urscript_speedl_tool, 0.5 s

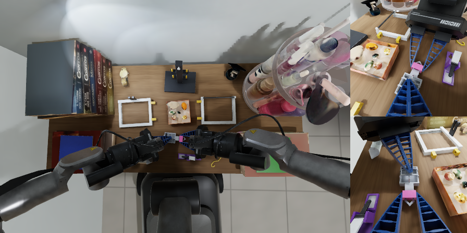R 0 685 -43, -82 58 6, 7 0 100, 25. L -60 666 -40, 77 56 30, 36 0 -93, 0. Camera 700, -5 100 7, 100 5 0

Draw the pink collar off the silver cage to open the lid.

speedl(in_tool([-0.009, 0.000, -0.007, 0.00, 0.00, 0.00]), a=5) # right
rq_move(255) # right
speedl(in_tool([0.002, 0.000, 0.000, 0.00, 0.00, 0.00]), a=5) # left
rq_move(255) # left
